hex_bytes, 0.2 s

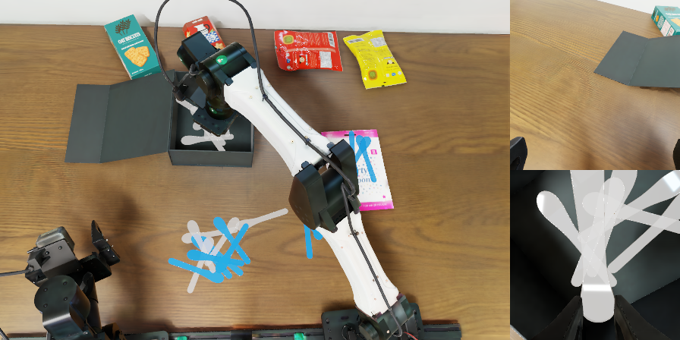R -22 830 407, -7 99 9, 52 -4 85, 20. L -278 789 150, -34 39 85, 91 -8 40, 90. Camera 924, 6 94 34, 100 -7 0

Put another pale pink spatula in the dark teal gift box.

7EA7F687880E7C6839FFF800800800800800800000
